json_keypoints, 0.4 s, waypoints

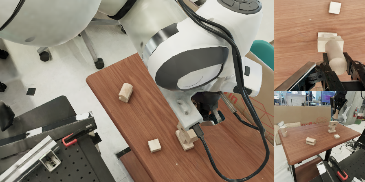R 559 -40 157, 2 3 -100, 7 100 3, 32. Camera 274 -253 733, 28 49 -82, 87 -50 0
{"arm": {"points": [556.3, -42.7, 276.5, 557.4, -65.4, 155.9, 560.8, -14.0, 157.3]}}

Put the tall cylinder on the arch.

{"arm": {"points": [560.7, -36.5, 272.5, 559.9, -45.9, 152.5, 561.6, -25.8, 152.6]}}
